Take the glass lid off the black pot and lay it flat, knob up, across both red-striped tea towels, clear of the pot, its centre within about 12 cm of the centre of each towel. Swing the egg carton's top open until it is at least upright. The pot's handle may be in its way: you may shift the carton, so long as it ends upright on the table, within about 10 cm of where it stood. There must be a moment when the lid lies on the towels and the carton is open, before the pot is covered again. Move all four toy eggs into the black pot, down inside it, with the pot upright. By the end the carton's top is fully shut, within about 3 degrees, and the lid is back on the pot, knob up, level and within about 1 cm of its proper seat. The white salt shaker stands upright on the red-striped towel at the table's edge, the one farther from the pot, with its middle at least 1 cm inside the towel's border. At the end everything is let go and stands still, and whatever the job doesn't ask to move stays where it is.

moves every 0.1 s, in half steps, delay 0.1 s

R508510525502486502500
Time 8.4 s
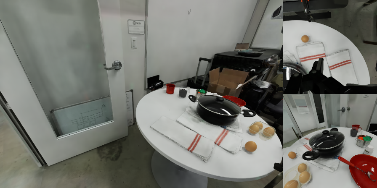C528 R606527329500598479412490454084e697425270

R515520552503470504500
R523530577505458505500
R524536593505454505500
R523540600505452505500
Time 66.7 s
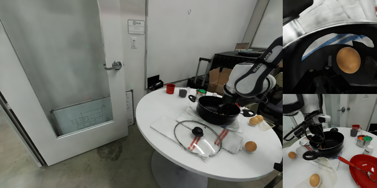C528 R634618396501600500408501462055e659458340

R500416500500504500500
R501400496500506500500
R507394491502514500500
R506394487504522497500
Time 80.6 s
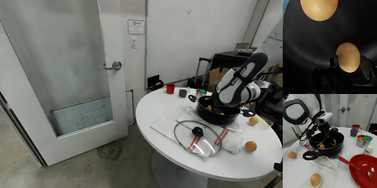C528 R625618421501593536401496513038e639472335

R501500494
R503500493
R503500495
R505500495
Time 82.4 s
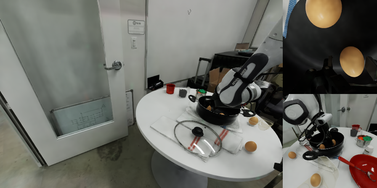C528 R627619419502594535401498513055e639472335

R491490510
R491490510
R493492507
R495494507
R497496505
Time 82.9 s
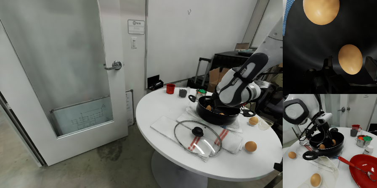C528 R626618420502593535401497513055e639472334

hold
R500472500
R500444500
R502420498498498500500
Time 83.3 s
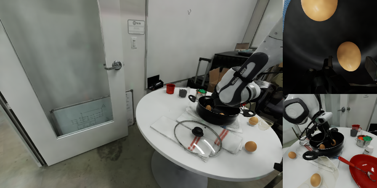C528 R625616421502593537401497512055e639471334

R504406487496494501500
R507402479492488499500
R510402472489480498500
R515404469487474496500
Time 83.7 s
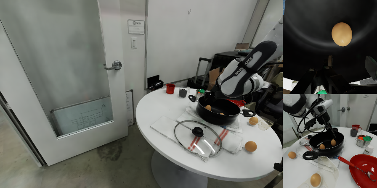C528 R624603424500592540401495511055e641463330

R521406466487470496500
R543424456487466496500
R562440447488464498500
R581466438488466498500
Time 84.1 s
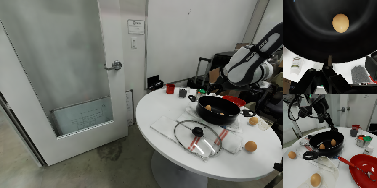C528 R626590422496593538400496499055e650452326

R588480435490466500500
R588486435492466499500
R585488437496466501500
R583488440498468500500
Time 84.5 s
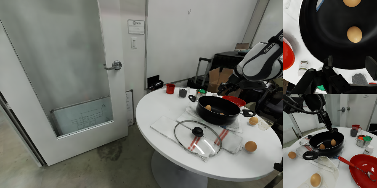C528 R638588415491595531401496486055e665444328

R581488440498468500500
R582488442500468500500
R582486444500468500500
R582486444500468500500
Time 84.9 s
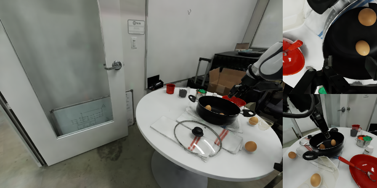C528 R650588407487595528404494474055e680440329

R582486446500468500500
R582488446502468500500
R583488448502468500500
R582490446502468500500
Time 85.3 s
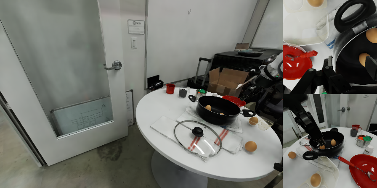C528 R663588400483595525408493462055e695438327

R581490448502470500500
R581492448500470498500
R581496448500468498500
R573516451498466498500
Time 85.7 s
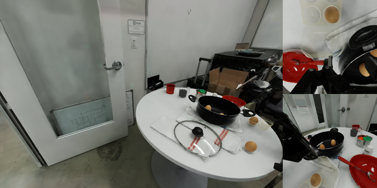C528 R675587393479595523413493451055e709437323

R566536457498466498500
R543560468496466501500
R523578478496468503500
R501592496497476505500
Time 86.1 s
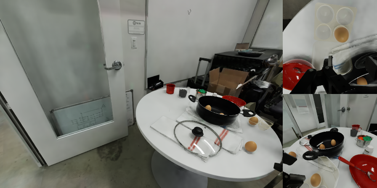C528 R686592386478596518420493440055e718439321

R486598512501482504500
R479574522503488504500
R476568526505490503500
R482562527504492501500
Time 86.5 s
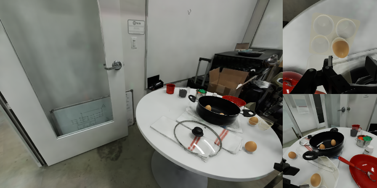C528 R685604384476596514424491436055e721447331

R488556526504494501500
R490552524504494501500
R491548522504494501500
R493542521504496501500
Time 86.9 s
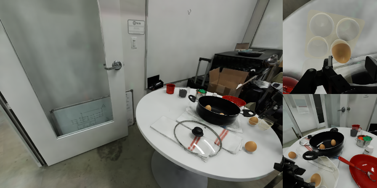C528 R683610385476596514425490435055e720453338

R495532519506496499500
R495528519506496499500
R495526517504496499500
R495526517504496499500
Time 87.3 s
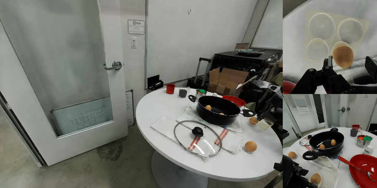C528 R682614386476596514425491435055e719456342

R497526517504496499500
R497528517504496501500
R496524515504496501500
R498518514504496501500
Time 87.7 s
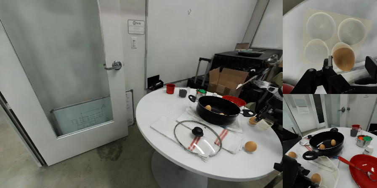C528 R682617387476596514424490435055e718459343

R500514514506494499500
R500510514506494499500
R500508512506496499500
R500506512504496499500
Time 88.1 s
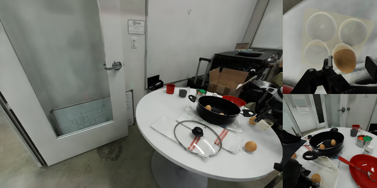C528 R682618387475596515425491435055e719460344

R499506508
R499506506
R499504504
hold
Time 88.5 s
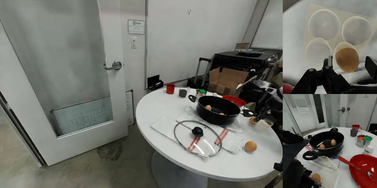C528 R681619388475596515426492434055e718461345

hold
hold
hold
hold
R502498500500500500460
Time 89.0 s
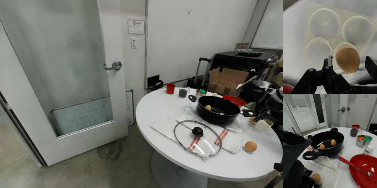C528 R681619388475596516426492433055e718461345

R502498500500500500460
R502498500500500500460
R502498500500500500460
R502498498500500500461
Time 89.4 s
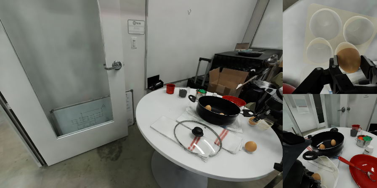C528 R681619389475596516426492433039e718461345

R502498498500500500461
R502498498500500500461
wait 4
R504474497
R505450495
R509426490500496500490
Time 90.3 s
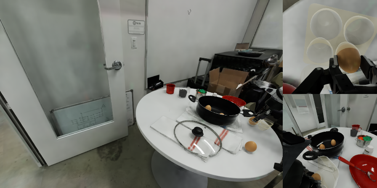C528 R682618389475596516426492434039e719460344

R512408484498490500490
R518398475496482499490
R527394467496476499490
R533394464495472497490
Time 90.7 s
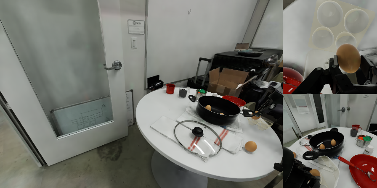C528 R682607390473595517429492430039e722453336

R534396460495470497490
R532398460495468495490
R526402463495466495490
R498416474497462492490
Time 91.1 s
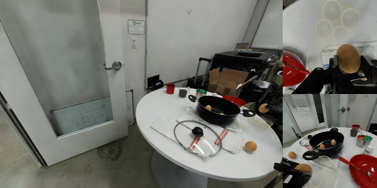C528 R686592387470595513439491421039e730443319

R471432485497458492490
R440458496497460494490
R424480507497464494490
R420492517497466494490
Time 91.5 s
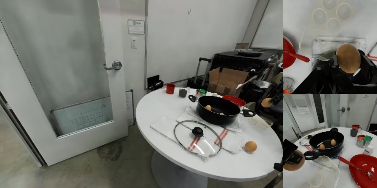C528 R680582386469595507454492411039e731439310

R415498526497468494490
R412502533497468496490
R413504537496470499490
R413506537496470499490
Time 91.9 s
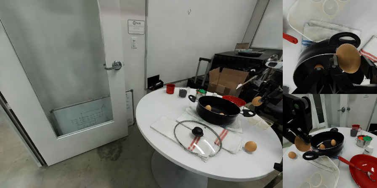C528 R667581388470595503469493405039e727440316

R413508537496470499490
R413510537496472499490
R413510537496472501490
R411510537496472499490
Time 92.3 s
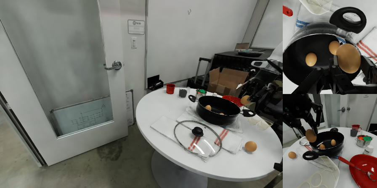C528 R653582392471596498483493402039e723443325

R411510539496470499490
R411512539496470499490
R411512539498470498490
R411512539498470498490
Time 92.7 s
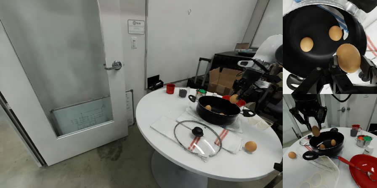C528 R639582395471596494497493400039e718448333

R411514539498470498490
R414520541498470498490
R415528540498468498490
R435554535498476498490
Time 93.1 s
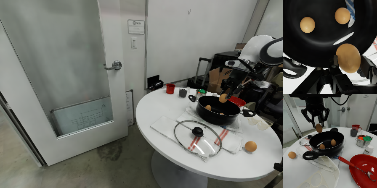C528 R625583399472596490512493401039e713454341

R451576533496484499490
R474594525496492499490
R487604520498494498490
R495604519
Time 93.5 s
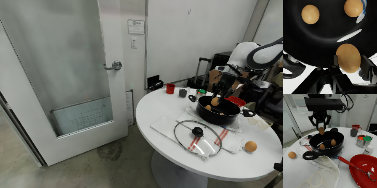C528 R618593401474596487520492402039e708462349

R493596519
R491574520
R489560520
R489550520
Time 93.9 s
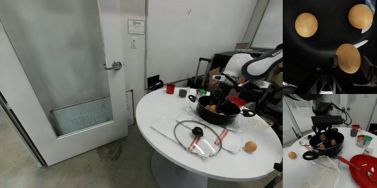C528 R618606401474595485521490403039e705471355

R491546520
R493542517
R493532517
R493528517
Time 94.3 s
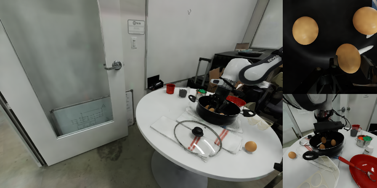C528 R618612401474595485521490403039e704475357

R495524517
R495524517
R495526517
R494526515
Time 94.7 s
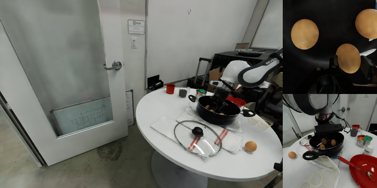C528 R618615401474595485521490403039e703477358

R492522515
R492518515
R494512515
R494508515
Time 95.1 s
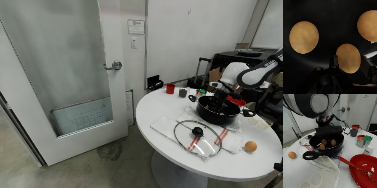C528 R618617401474595485521490403039e703479358

R496508515
R496506515
R496506511
R495506507
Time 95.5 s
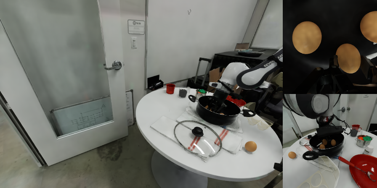C528 R618618403474595486521491403039e702479359

R497504505
hold
hold
hold
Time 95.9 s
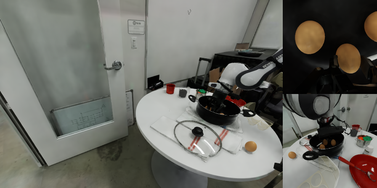C528 R617618403474596486522492403039e702480359

hold
hold
R502498498498502498518
R502498498498502498518
R502498498498502498518
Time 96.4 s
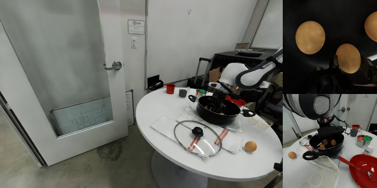C528 R617618403474596487521492403041e702480359

R502498498498500498512
hold
hold
hold
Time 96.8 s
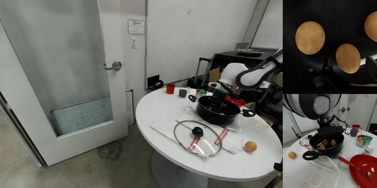C528 R617618404474596487521492403056e702480359

hold
hold
hold
hold
hold
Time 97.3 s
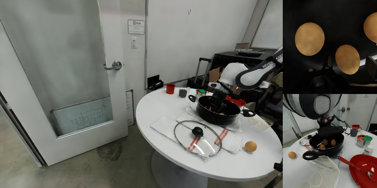C528 R618619403475596486521491403056e702480359

R498470498
R498442500
R502416500
R510400498502498498500
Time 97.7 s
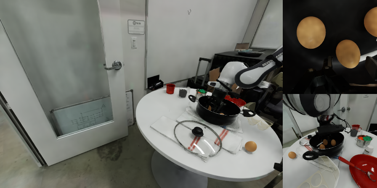C528 R616615404474596486521491403056e702479358

R517394491503494495500
R521396482505490493500
R528404463507486491500
R534412446507484491500
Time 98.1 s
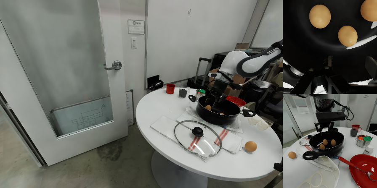C528 R614601406476596487523493403056e703470355

R542434424507482491510
R550454409506482489510
R554474398506484489508
R554486396507484491500
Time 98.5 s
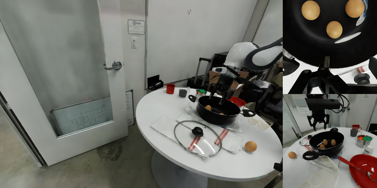C528 R617592397482598488530494405066e703459348

R552490398509484494500
R549490403512484496500
R549490405513484496500
R549490405513486496500
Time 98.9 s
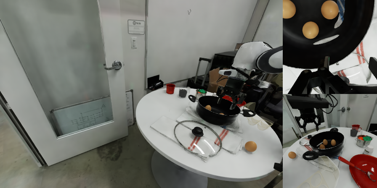C528 R621592383487598488537493407066e702451342

R547490405513486494500
R547490405513488494500
R545488407513488494500
R545488407513488496500
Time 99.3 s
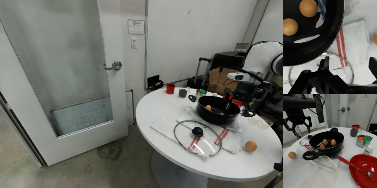C528 R626592369492599489544494410066e700444335

R545488407513488496500
R545490407513490496500
R546494409513490496500
R544500410513488496500
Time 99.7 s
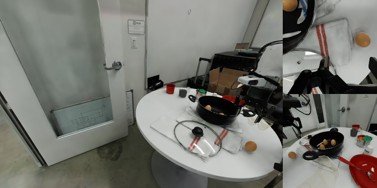C528 R630591356495600492549495413066e696438328

R538522423515488493500
R532542434513488494500
R519562454512490498500
R505574467507494503500
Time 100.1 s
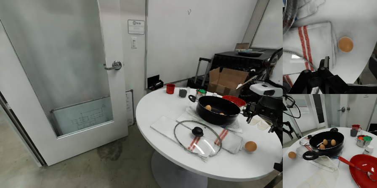C528 R637596345502600498555498417066e689436324

R496584478
R489592486495500507500
R486576486491502508500
R484570487491502508500
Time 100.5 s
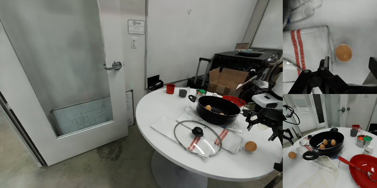C528 R639606344504600504558501418066e681442332

R483562485491502508500
R485544484493500507500e498548547
R489540484493500507500e499544543
R493538485495500505500
